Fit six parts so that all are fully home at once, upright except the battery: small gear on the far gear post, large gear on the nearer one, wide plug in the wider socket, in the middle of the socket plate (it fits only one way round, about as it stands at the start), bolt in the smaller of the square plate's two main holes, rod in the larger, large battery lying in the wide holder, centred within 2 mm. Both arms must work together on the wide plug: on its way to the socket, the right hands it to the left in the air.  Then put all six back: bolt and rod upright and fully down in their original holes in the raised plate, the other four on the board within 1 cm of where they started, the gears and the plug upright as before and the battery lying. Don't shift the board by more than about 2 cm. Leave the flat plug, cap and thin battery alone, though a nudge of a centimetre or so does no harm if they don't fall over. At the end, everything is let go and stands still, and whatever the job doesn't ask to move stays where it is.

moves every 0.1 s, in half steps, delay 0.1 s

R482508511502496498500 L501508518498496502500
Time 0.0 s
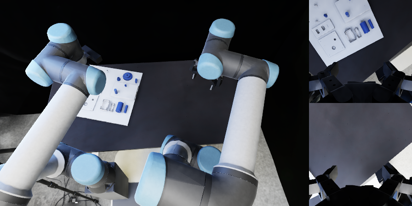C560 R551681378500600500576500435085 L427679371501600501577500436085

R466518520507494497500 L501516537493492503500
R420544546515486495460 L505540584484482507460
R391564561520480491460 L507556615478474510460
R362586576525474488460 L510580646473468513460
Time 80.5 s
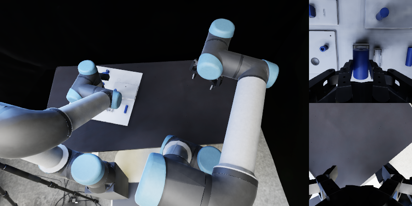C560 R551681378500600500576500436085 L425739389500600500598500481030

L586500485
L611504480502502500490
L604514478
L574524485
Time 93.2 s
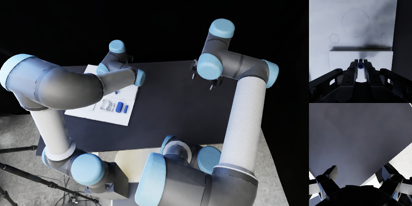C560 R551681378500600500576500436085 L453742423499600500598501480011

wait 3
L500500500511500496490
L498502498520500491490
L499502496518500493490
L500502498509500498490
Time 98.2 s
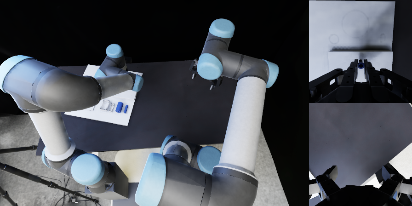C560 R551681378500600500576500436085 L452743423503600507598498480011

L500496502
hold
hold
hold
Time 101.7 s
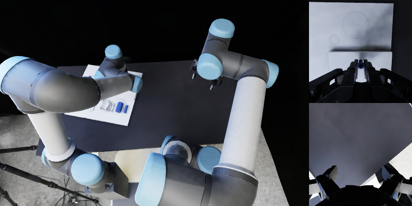C560 R551681378500600500576500436085 L452743423505599510598498480011

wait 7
L500504500
hold
L500504500
L500504500
L500506500
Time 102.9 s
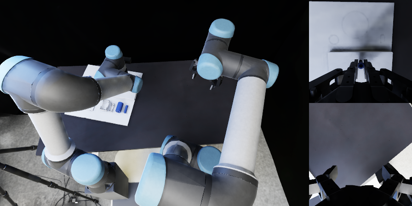C560 R551681378500600500576500436085 L452744423505599510598497480011

L500506500
hold
L500502500
L500504500
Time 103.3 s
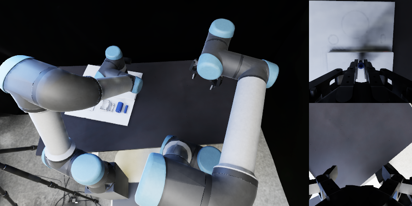C560 R551681378500600500576500436085 L452745423505599510598497480011

L500506500
L500506500
L500504500
L500504500
L500504500
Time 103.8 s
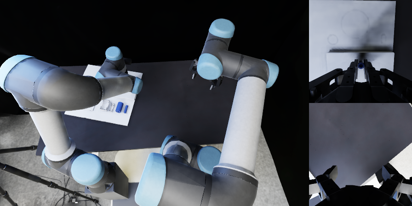C560 R551681378500600500576500436085 L452746423505599510598497480011

L500504500
L500504500
L500506500
L500506500
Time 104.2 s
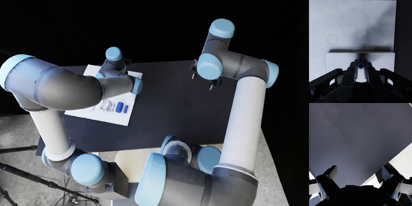C560 R551681378500600500576500436085 L452747423505599510598497480011

L500506500
hold
hold
hold
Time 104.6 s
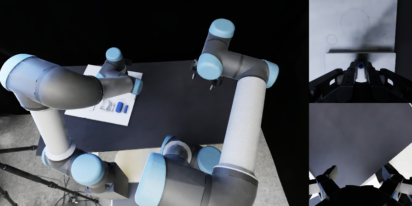C560 R551681378500600500576500436085 L452747423505599510598497480011

hold
L500500500500500500515
L500498500500500500515
L500496500500500500515
L500492500500500500507
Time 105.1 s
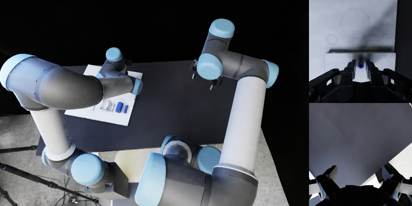C560 R551681378500600500576500436085 L452747423505599510598498480026

L500478500
L500462502
L482464521
L465472538498500502500
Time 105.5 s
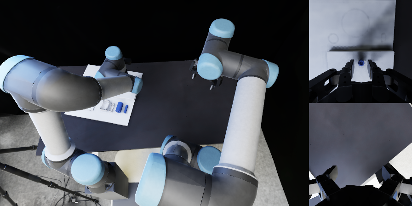C560 R551681378500600500576500436085 L452743423504599509598498480027

L430486573495500503508
L410490593493500505508
L390498610491500504507
L388502610491500504500
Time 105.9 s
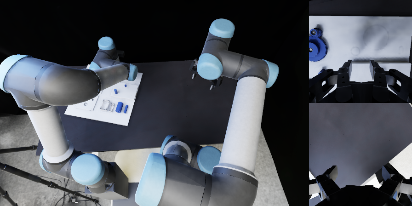C560 R551681378500600500576500436085 L437742438502600505598499480035

L401506598491500504500
L413508584493500503500
L448506551
L472504529
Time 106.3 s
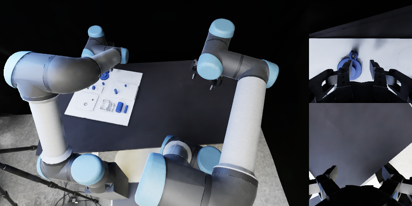C560 R551681378500600500576500436085 L421743453500600500598500480035

L495502507
L497500504
hold
hold
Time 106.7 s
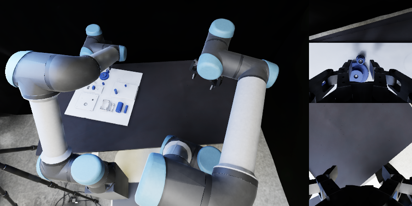C560 R551681378500600500576500436085 L420744454500600500598500480035

hold
L500508502
L500516500
L500524500
L500526498
L500522500500500502494
L500516500500500502494
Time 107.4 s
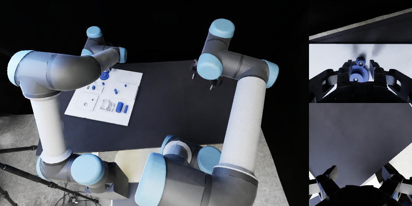C560 R551681378500600500576500436085 L420748454500600501598500480034

L500508500500500500488
L500504500500500500493
L500502498500500500494
hold
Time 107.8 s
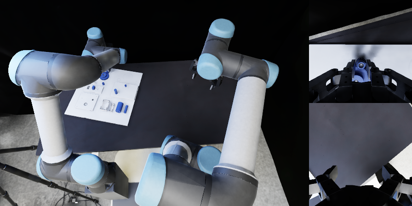C560 R551681378500600500576500436085 L420749454500600501598501480022

hold
hold
hold
L500500500500500500478
L500498500500500500478
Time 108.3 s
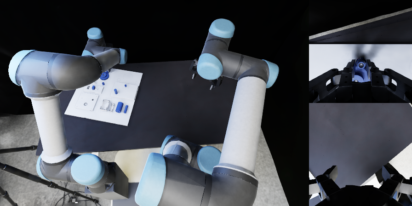C560 R551681378500600500576500436085 L420749454500600500598501480021

L500496500500500500479
L500494500500500500486
L500488500500500500486
L500480500500500500486
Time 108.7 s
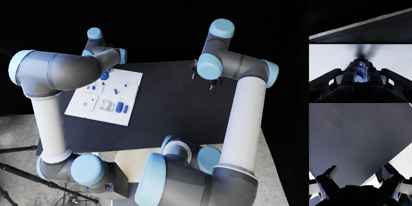C560 R551681378500600500576500436085 L420749454500600500598501480014

L500460500
L500444500
L500450502
L500466502
